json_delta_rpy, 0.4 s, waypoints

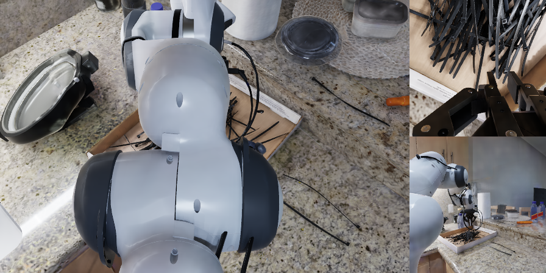R 697 380 82, 13 7 -99, -44 90 0, 21. Camera 98 12 861, 49 28 -82, 50 -86 0

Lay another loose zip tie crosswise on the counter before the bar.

{"arm": {"position": {"x": -8.5, "y": -3.0, "z": -42.1}, "rotation": {"roll": -0.7, "pitch": 1.4, "yaw": 2.9}}}
